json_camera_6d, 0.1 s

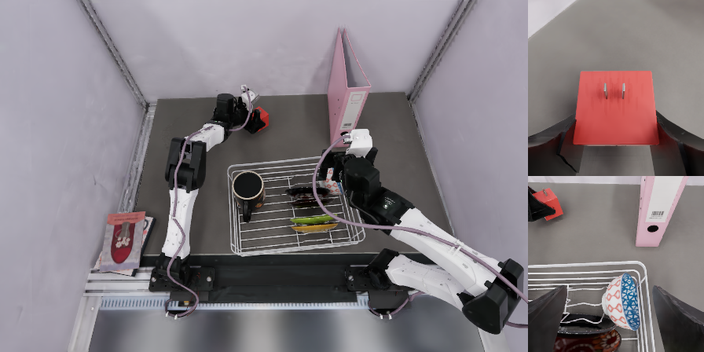R 212 -52 823, -6 -71 70, 100 -6 3, 88. L -22 -230 1162, 75 -34 57, 63 64 -44, 60. Camera 964, -3 -48 -88
{"right": {"position": [0.212, -0.052, 0.823], "rotation": [-0.015, -0.700, -0.714, 0.998, -0.056, 0.034], "gripper": 0.088}, "left": {"position": [-0.022, -0.230, 1.162], "rotation": [0.217, -0.692, -0.689, 0.629, 0.638, -0.444], "gripper": 0.060}}

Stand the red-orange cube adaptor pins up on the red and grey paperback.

{"right": {"position": [0.212, -0.052, 0.823], "rotation": [-0.014, -0.700, -0.714, 0.998, -0.055, 0.034], "gripper": 0.088}, "left": {"position": [-0.085, -0.198, 1.105], "rotation": [0.196, -0.716, -0.671, 0.702, 0.580, -0.413], "gripper": 0.018}}
